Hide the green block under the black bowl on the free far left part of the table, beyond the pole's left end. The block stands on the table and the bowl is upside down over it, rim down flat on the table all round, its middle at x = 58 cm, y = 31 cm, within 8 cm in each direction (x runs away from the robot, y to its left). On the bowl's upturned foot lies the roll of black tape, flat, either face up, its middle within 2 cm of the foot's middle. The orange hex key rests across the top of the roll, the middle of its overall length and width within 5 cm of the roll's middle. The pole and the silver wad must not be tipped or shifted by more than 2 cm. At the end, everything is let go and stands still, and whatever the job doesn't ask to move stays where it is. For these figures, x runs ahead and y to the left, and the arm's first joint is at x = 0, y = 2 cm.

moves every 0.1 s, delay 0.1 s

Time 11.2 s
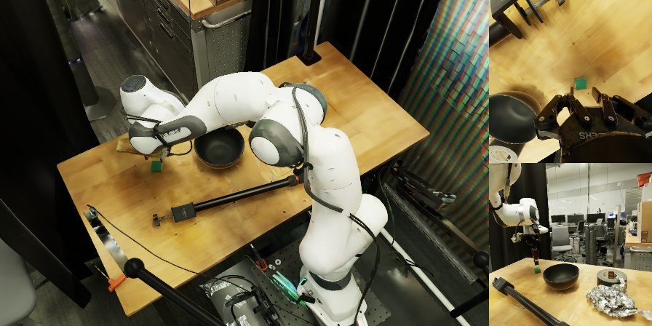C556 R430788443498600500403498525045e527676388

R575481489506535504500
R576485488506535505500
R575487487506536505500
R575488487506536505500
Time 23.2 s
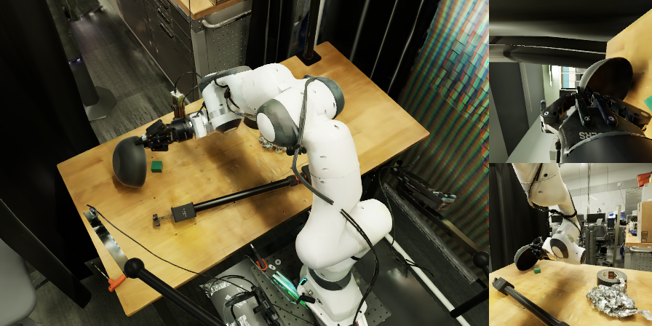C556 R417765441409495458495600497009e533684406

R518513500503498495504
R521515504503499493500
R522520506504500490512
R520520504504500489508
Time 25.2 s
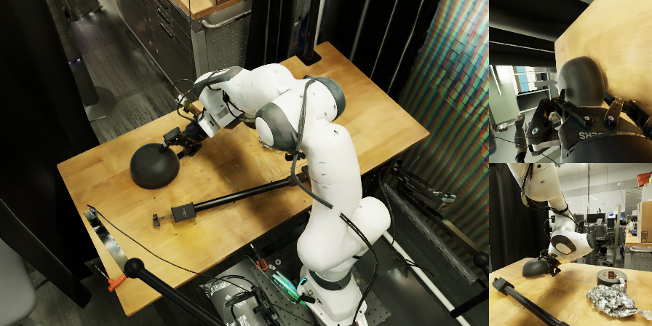C556 R434795449423551462545586524085e532681401

R516487501505502485500
R515480499505502484500
R510470496506498488500
R506463494507495491500
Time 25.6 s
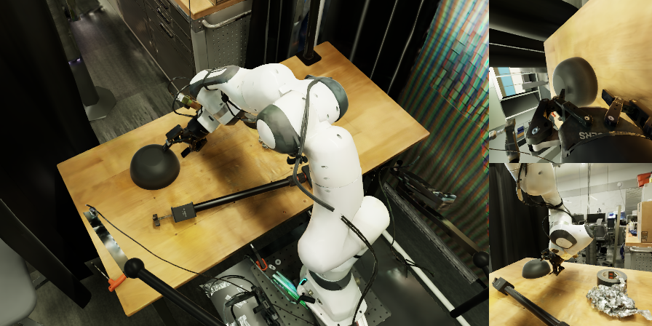C556 R438794452431564466556577530084e533678397

R505459493510488493500
R505457494513482492500
R504455494515477492488
R502453494515474492488
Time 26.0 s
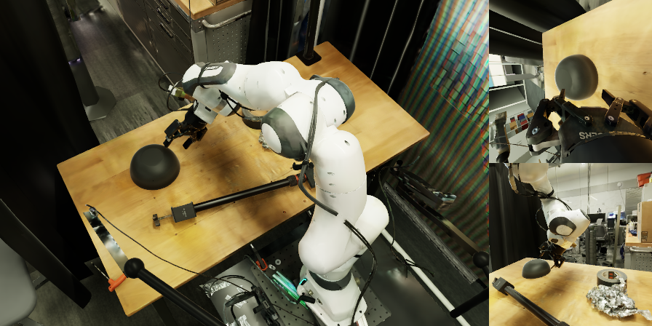C556 R441785452443574465555566551082e535674392

R501454495515474491479
R501455495515473491488
R501459495514475492485
R500461495513477493494
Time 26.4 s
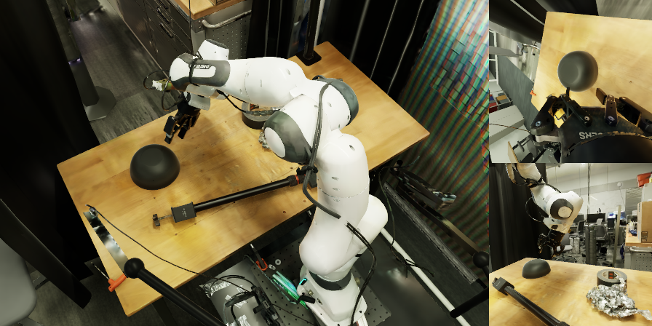C556 R443775453461585466543550575060e535672388

R500471495508484496500
R499480494504491498500
R500487493501495499500
R500491493
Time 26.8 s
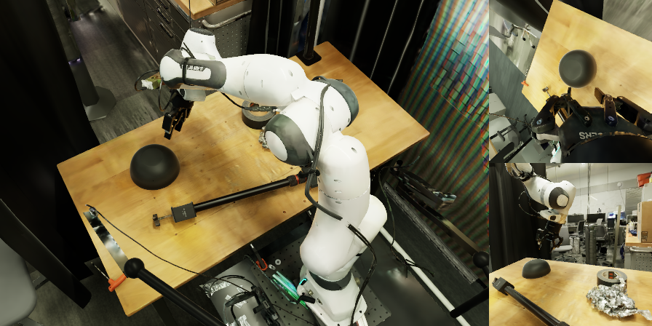C556 R443770453468589469535542584057e535671387

R500491492
R498490492
R498491493
R499492495
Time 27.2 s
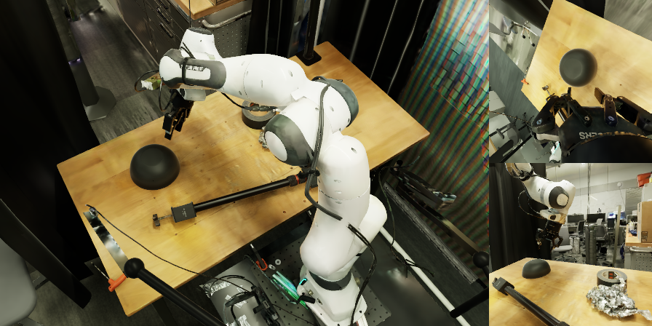C556 R443769452469589468533542584057e535671386

R500495497
R501498499
hold
hold
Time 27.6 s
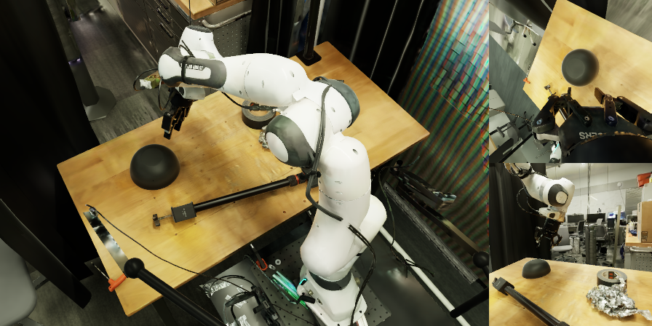C556 R443767451469589468533542585057e536670386

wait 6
R509504508502496500500
R519506518504491500500
R533510531507483499500
R543513541509477499500
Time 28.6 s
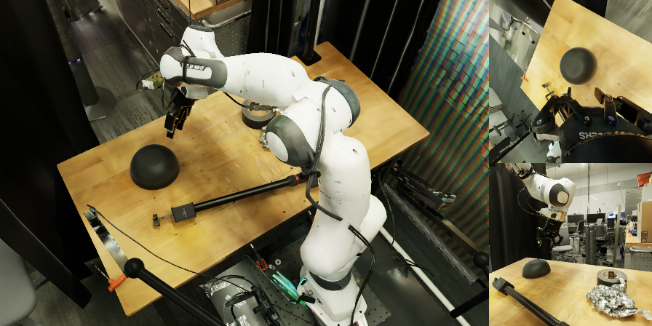C556 R447769454472591469528539588057e536671386

R549515550510472499500
R550516555511470499500
R550517557511469498500
R549517557511468498500
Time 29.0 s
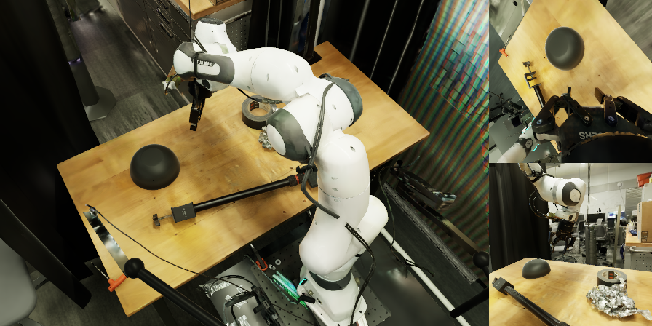C556 R464773469482595473503528596057e537672390

R549517557511467498500
R549517558511467498500
R550517559512467498500
R549517560513467499500
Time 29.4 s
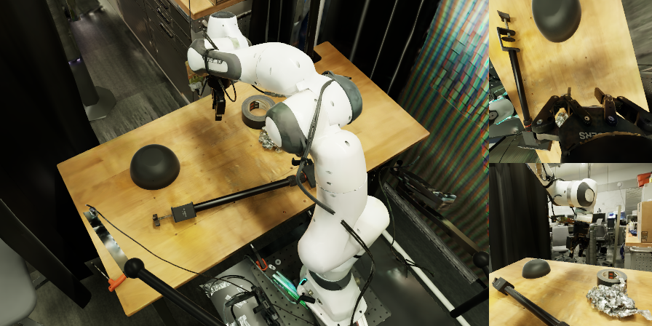C556 R481778484492598480472517595057e538675396

R548518560513468499500
R547518559513468499500
R542517555512471499500
R537515550511473499500
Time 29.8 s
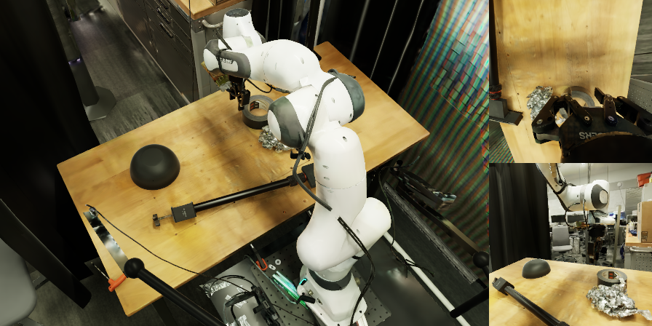C556 R497783500498600491445507583057e540677400

R528512541509478500500
R521510534507482500500
R511506524505488500500
R504504518504492500500
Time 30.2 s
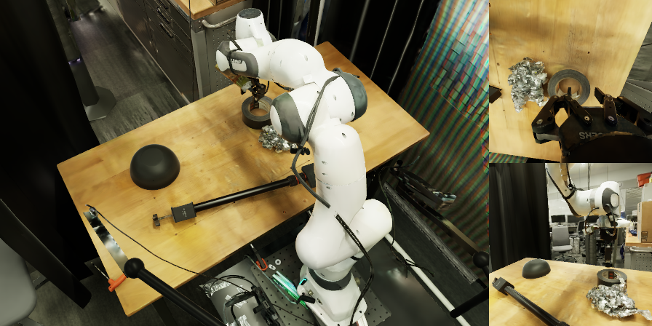C556 R506786508500600497431502573057e541678403

R499502513503495500500
R498502512502496500500
R498502511502497500500
R498502511502497500500
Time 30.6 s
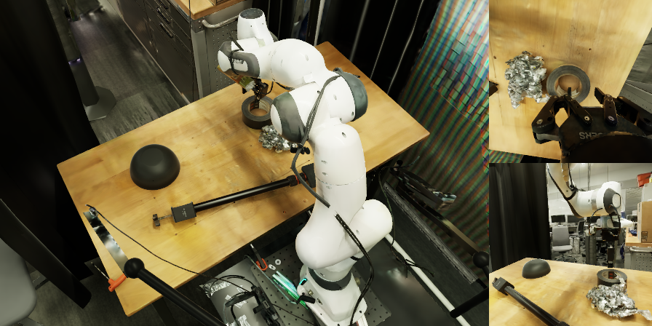C556 R506786509500600498430502571057e542679403

R498503509
R499502507
R499502504
hold
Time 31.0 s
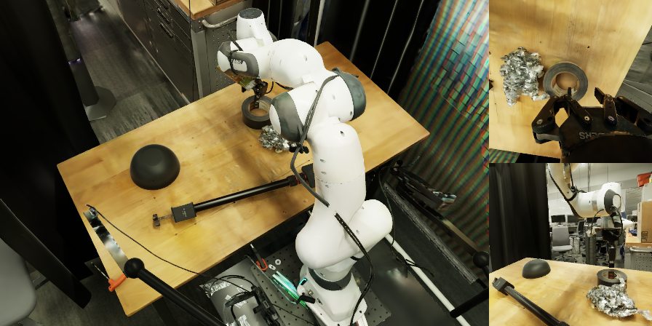C556 R506786511500600499428501570057e541679404

hold
hold
R500499498
R500499498
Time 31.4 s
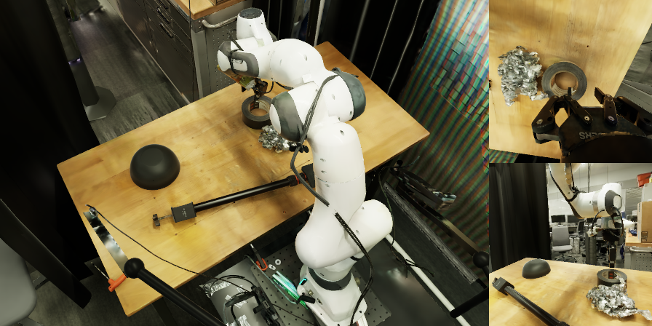C556 R505786512500600500428500570057e541680405

R500499498
R500499498
R501499498
R501499498
R501499498
R499511500
R497523501
R497533501
R497540501
R498537501
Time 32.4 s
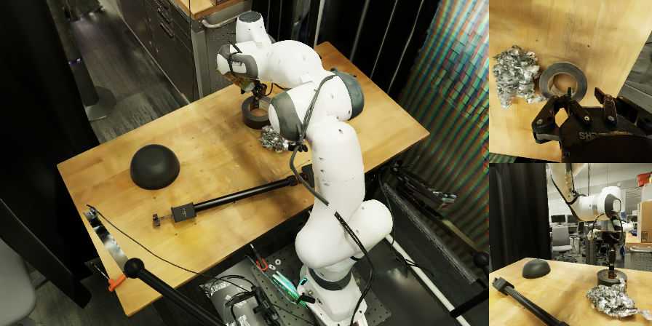C556 R505793512500600500428501569057e540682406

R499531500
R499519500
R499510500
R499504499
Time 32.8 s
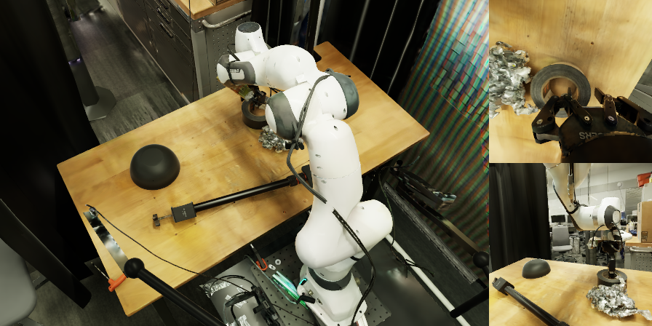C556 R505800512501600499428501569057e539684409

hold
hold
hold
R499501499
R499501499
R499501499
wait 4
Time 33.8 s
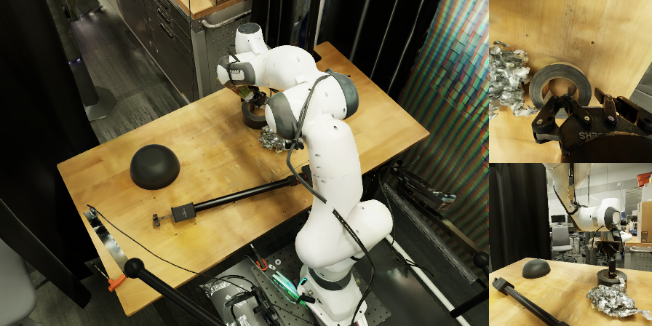C556 R505800512501600500428501569057e539684409

hold
hold
hold
hold
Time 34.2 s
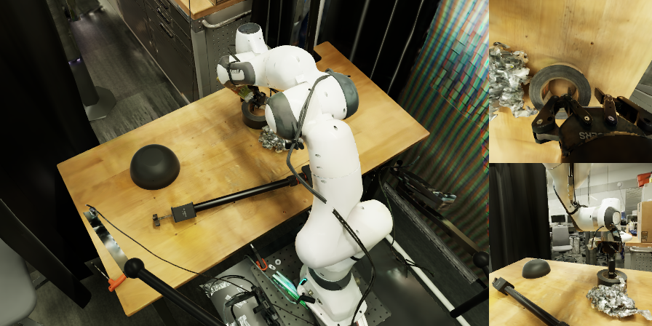C556 R504800512500600499428500570057e539684409

R500500500500500500460
R500500500500500500460
R500500500500500500460
R500500500500500500460
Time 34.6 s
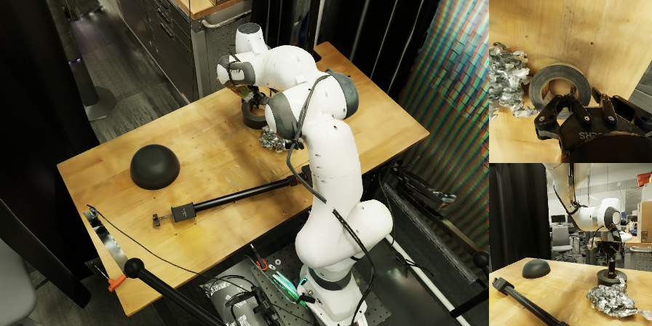C556 R504800512500600499428500570035e539684409

R500500500500500500465
R500500500500500500472
R500500500500500500472
R500500499500500500472
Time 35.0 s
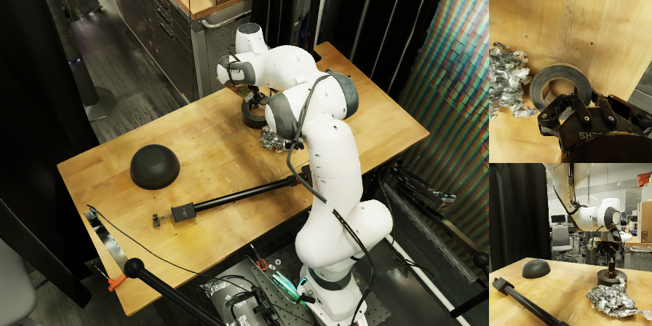C556 R504800512500600499428500570029e539684409

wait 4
R495499502
R489498504
R482498506
R476498509
R477498511
R481498512
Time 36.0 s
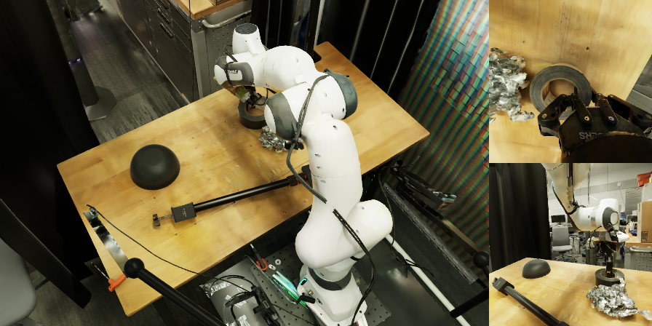C556 R500800512499600500428499570029e538685409

R488487511
R493475509
R492459504499493498490
R490446500499485498490
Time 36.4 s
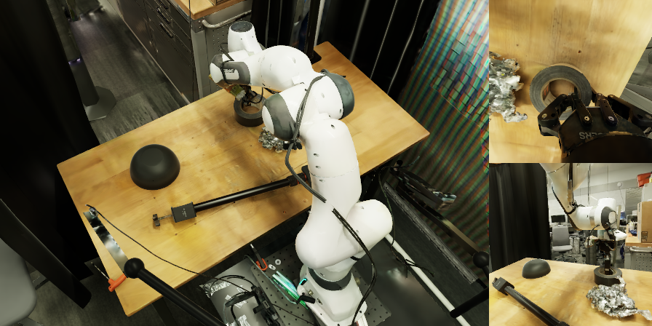C556 R497797514498600500428498569029e537685409

R485432494499476498490
R484422490499470497490
R480419482500467497490
R477421476500465496490
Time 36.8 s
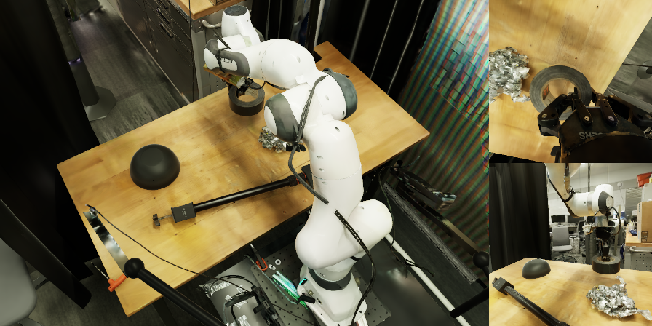C556 R489779512497600500413497550029e538681405

R470434465500464496490
R465446456501464496490
R461461449501464496490
R461471444501464495490
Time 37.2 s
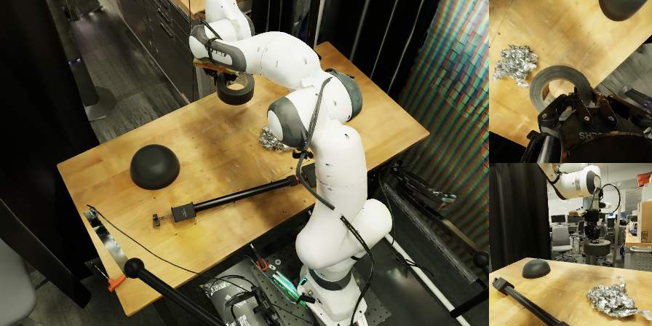C556 R476762500496600499402496518029e539676398

R462480440501464495490
R464485440501464495490
R465489440502464495490
R466490441502464496490
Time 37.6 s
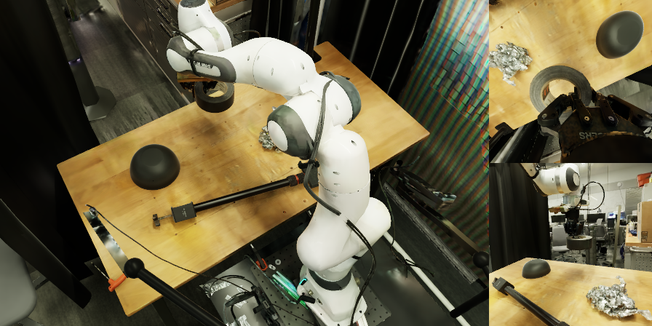C556 R459759482497600498402496483029e537672391

R466491442503464496490
R465491444503464497490
R464492446504464498490
R462493447504464498490
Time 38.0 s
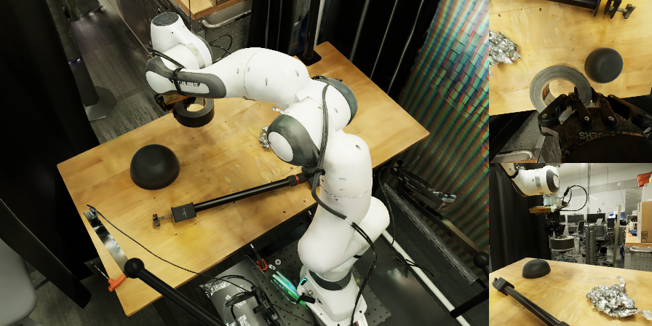C556 R445759461498600496414497450029e535671385

R462498449505464498490
R460502451505464499490
R462512455505464499490
R463520459504465499490
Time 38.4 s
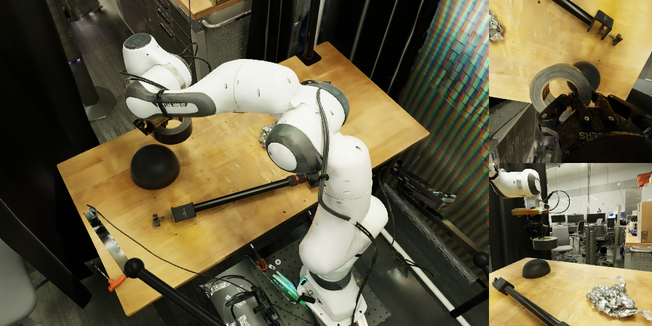C556 R431761442499600496436497423029e532670382

R469531471504467499490
R474538481504470500490
R482539494504474500490
R489537501504478500490
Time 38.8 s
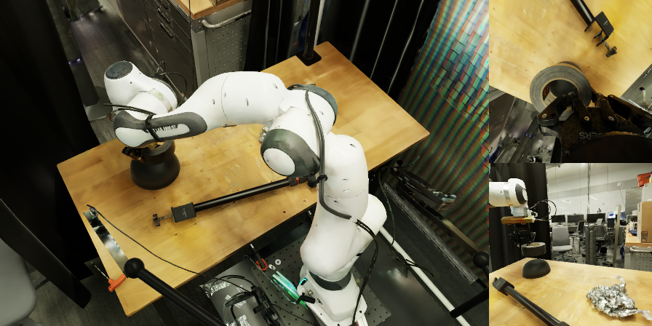C556 R423772429500600497461497408029e528672382

R493528507503484500490
R496519509503489500490
R496508510504492500490
R497500511504494500490
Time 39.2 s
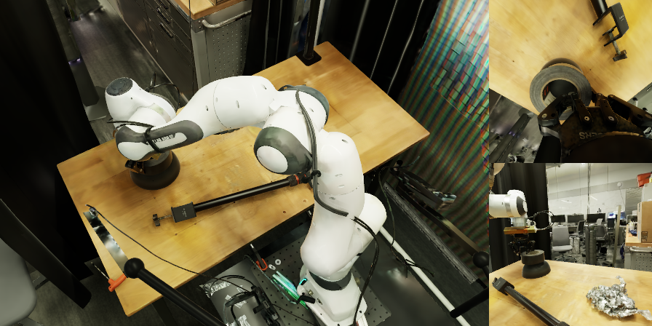C556 R422782429500600496472496404029e526674384

R498495511504496500490
R498494510504496500490
R498494510504497500490
R498494510504497500490
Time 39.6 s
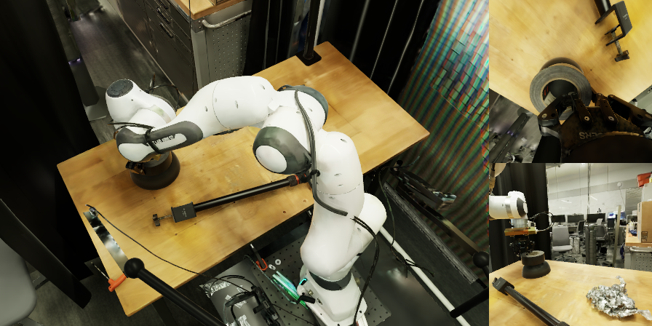C556 R422782429500600497473497404029e525675385

R498494508503497500490
R498494506
R499495505
R500497503
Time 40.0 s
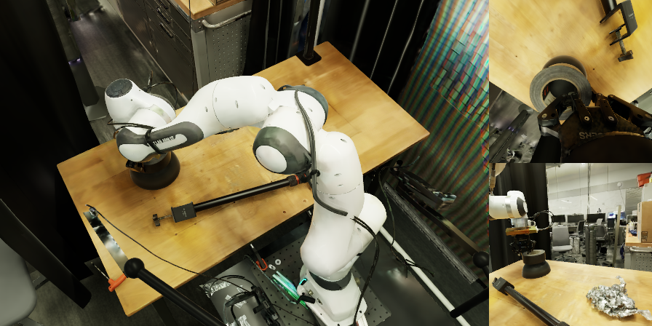C556 R421781431500600500476500403029e525675385

R501498502
hold
hold
hold
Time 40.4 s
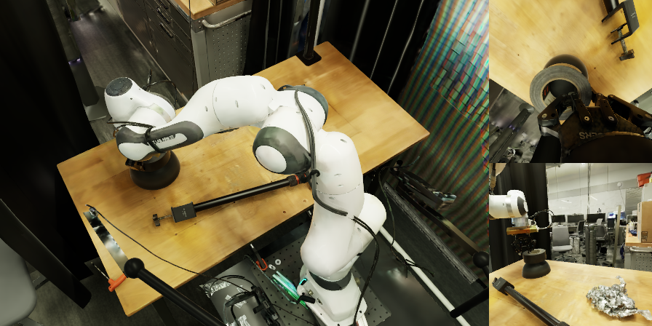C556 R421781431499600500476500403029e525675385

R501500498
hold
hold
hold
hold
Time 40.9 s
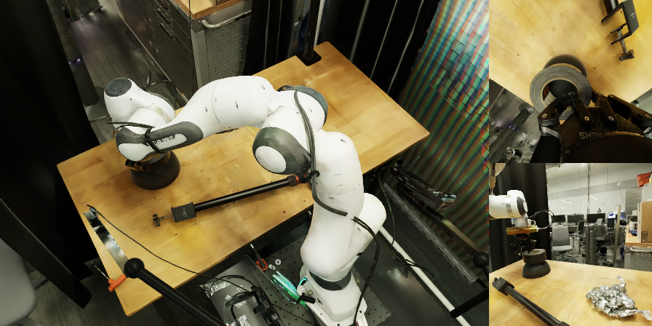C556 R421781431500600500476500403029e525675385

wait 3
R501503500
R502507500
R502508500
R502510499
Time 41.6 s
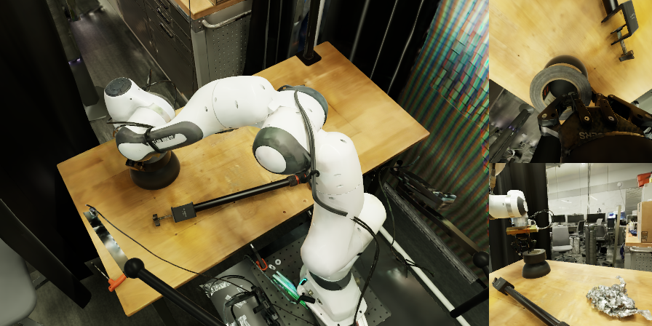C556 R421781431500600500476500403029e525675385

R501509499500500500524
R500509498500500500524
R500508499500500500524
R500508499500500500515
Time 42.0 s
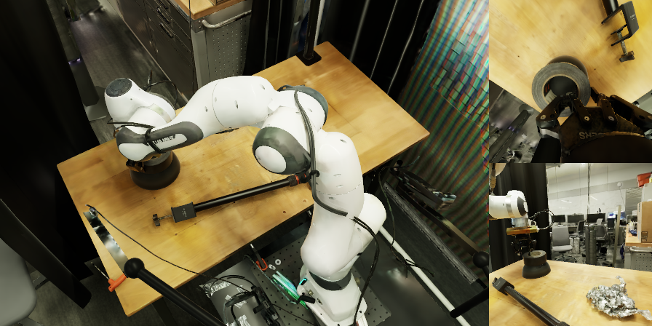C556 R421781431501600500476500403045e525675385

R500508499500501500507
R500508499
R500508499
R500508499
R499507500
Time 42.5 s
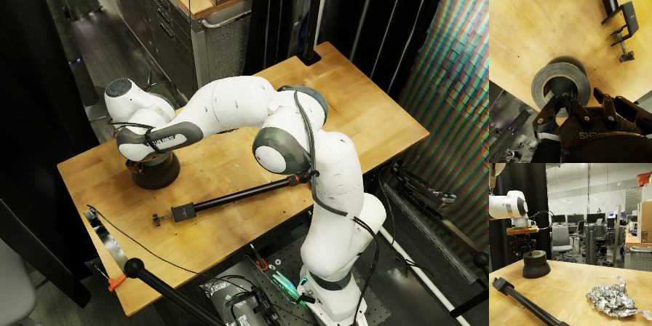C556 R422782431501600500476500403053e525675385

R498505500
R498503501
R498501501
hold
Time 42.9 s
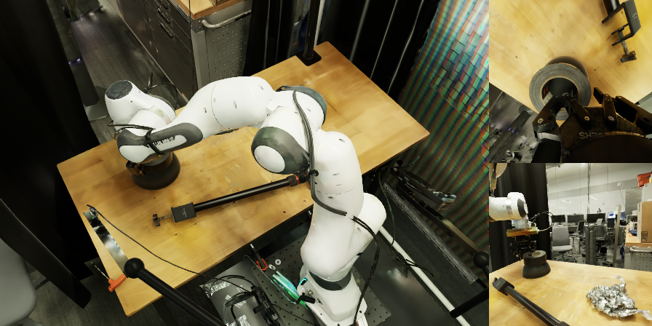C556 R422783431501600500475500403053e525675385

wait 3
R500486500
R500474500
R501460495499495503500
R502450489498491506500
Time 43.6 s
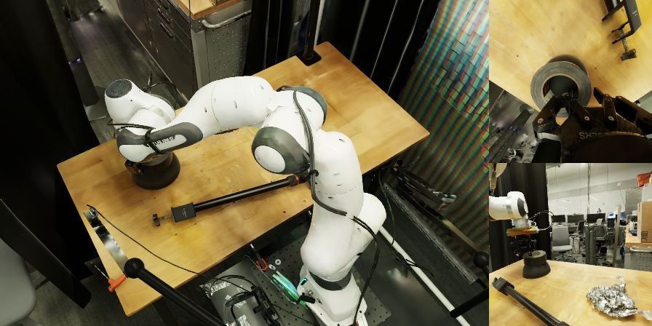C556 R420780432499600501475501403053e526674384

R505456468495484510486
R509466450493478513486
R512483436493474515489
R514496430494472517500
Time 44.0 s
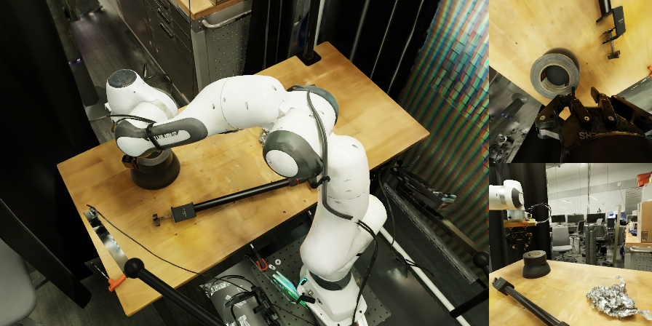C556 R418769422487599495493494400038e532669378

R516506429494472518500
R517511431495472519500
R516513434495472520500
R515514436496472520500
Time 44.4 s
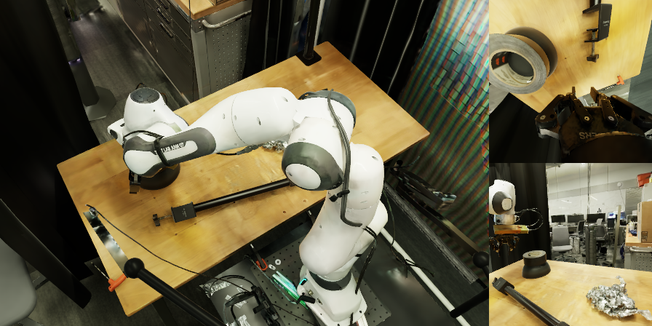C556 R419772400472594481523487403038e538665369

R513515437497472520500
R510515437497472521500
R505517438497472521500
R501518438497472522500
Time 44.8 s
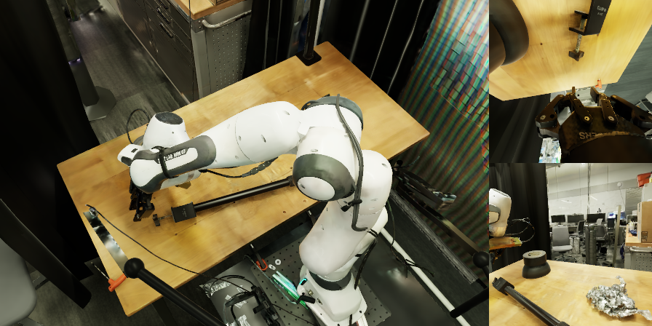C556 R422779380461586466551489415038e540663365

R497519442497474521500
R493520446497475520500
R488523451497482515500
R484524455498489510500
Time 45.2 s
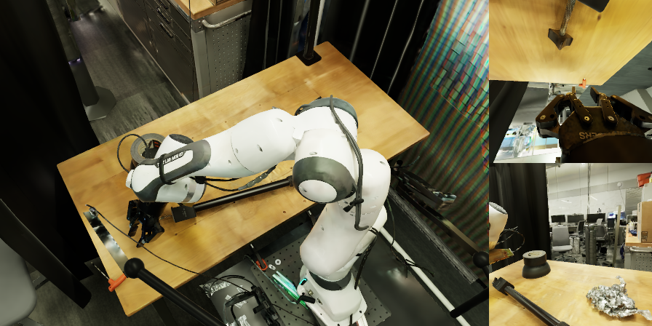C556 R423786364458577453571496430038e538664365

R481524461498494507500
R479521465499496505500
R478515474499498505500
R477510481498499505500
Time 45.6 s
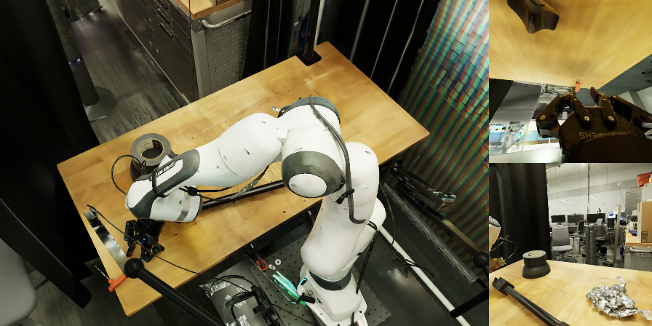C556 R421794354459577451575498434038e532667368

R480504488498499505500
R483499493498499505500
R485496495498500505500
R487493495498500504500
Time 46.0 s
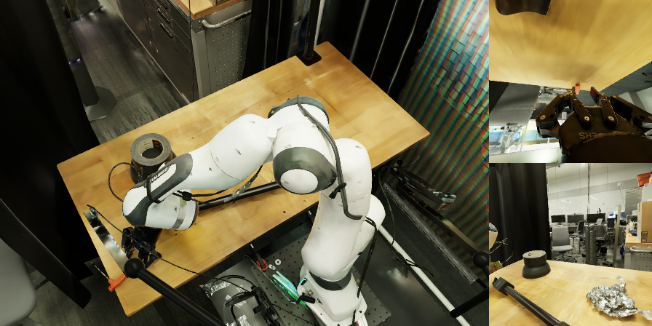C556 R419797352458576451575498434038e529669371

R488493495498500504500
R488492495499500504500
R490494495499499504500
R494497497
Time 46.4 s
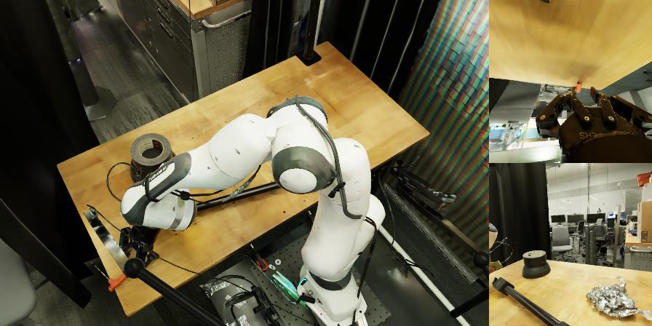C556 R417795351456575450575500434038e528669371

R497499499
hold
R500500502
hold
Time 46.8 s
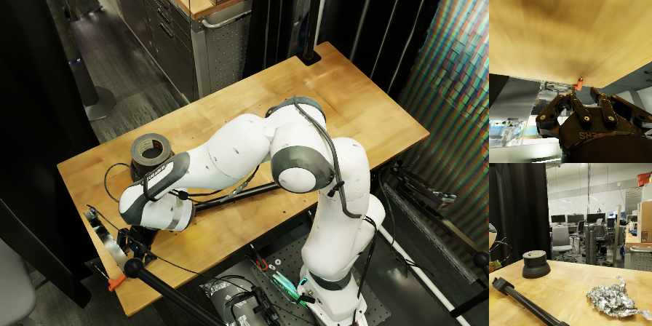C556 R416795351456574449575500434038e528669371

hold
hold
hold
hold
